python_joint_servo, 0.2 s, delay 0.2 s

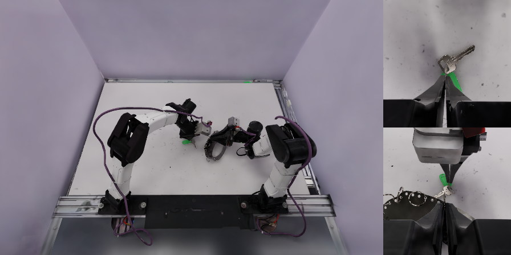R joints 8 108 27 74 -72 -6, 294 -98 91, 16 99 -4, 99 -16 -1, 2. L joints -36 121 88 -43 26 59, 320 11 31, -9 -48 -87, -99 16 2, 3. Camera -110 11 854, 52 -1 -86, -1 -100 0
right.servo_j([0.145, 1.890, 0.467, 1.298, -1.262, -0.110])
right.gripper.move(0.002)
left.servo_j([-0.636, 2.112, 1.536, -0.753, 0.461, 1.028])
left.gripper.move(0.003)

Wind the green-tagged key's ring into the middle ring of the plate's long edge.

right.gripper.move(0.000)
left.servo_j([-0.559, 2.015, 1.490, -0.763, 0.609, 1.075])
left.gripper.move(0.000)
